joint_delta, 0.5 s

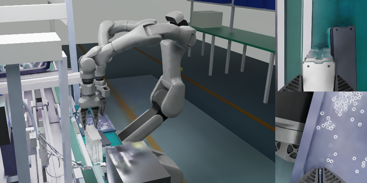R joints 10 -37 -120 -112 35 -52 41, 180 -119 39, 0 0 -100, 98 22 0, 4. L joints -27 30 139 -70 -44 20 -61, 345 258 157, 0 0 -100, -100 2 0, 49. Base. Camera 667 1675 870, -36 -87 -34, -92 38 0

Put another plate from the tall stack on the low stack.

R515383485459522474474496 L494496516497482497504456 B500500500
